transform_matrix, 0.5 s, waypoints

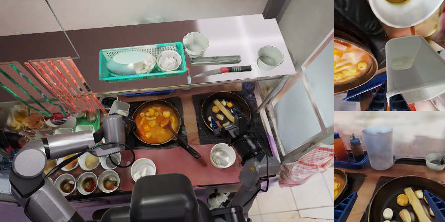R 434 -312 148, 91 27 -31, 27 -96 -5, 101. L 482 122 113, 55 0 -83, 37 90 24, 3. Camera 49 -47 1089, 41 -2 -91, -9 -100 -2
right matrix: 0.307 0.268 0.913 0.434 0.037 -0.962 0.270 -0.312 0.951 -0.049 -0.305 0.148; gripper: 0.101
left matrix: -0.749 0.367 0.551 0.482 0.441 0.898 0.001 0.122 -0.494 0.244 -0.834 0.113; gripper: 0.003

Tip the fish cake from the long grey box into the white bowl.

left matrix: -0.745 0.366 0.557 0.480 0.441 0.898 0.000 0.113 -0.500 0.246 -0.830 0.144; gripper: 0.001
